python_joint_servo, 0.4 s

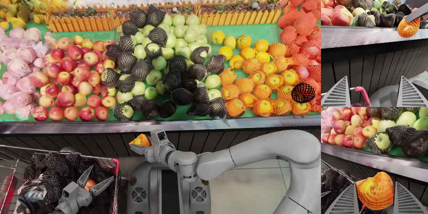R joints 34 -34 -128 -142 140 19 -39, 448 138 19, 50 55 -67, 49 -81 -31, 82. L joints 155 30 -46 -131 -45 13 -38, 335 327 -85, 76 -48 -43, -46 -88 15, 108. Camera 74 31 1016, 49 2 -87, 0 -100 -2
right.servo_j([0.590, -0.590, -2.239, -2.472, 2.436, 0.324, -0.688])
right.gripper.move(0.082)
left.servo_j([2.701, 0.528, -0.798, -2.283, -0.792, 0.229, -0.669])
left.gripper.move(0.108)

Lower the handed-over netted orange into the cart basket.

right.gripper.move(0.071)
left.servo_j([2.395, 0.587, -0.577, -1.991, -0.777, -0.157, -1.009])
left.gripper.move(0.119)
